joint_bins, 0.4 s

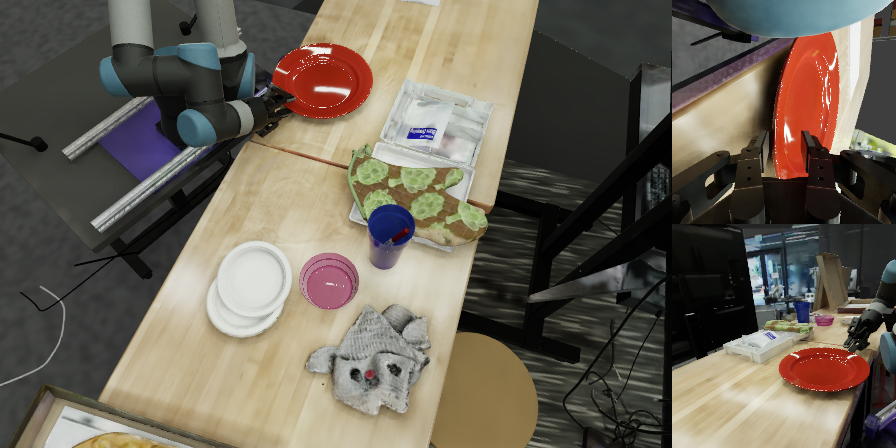R joints -225 -112 144 -70 -53 115, 256 143 39, -3 86 -50, -1 50 86, 30. Camera 858 -348 900, -30 34 -89, 75 67 0

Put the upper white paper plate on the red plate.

150 119 88 97 105 176 91
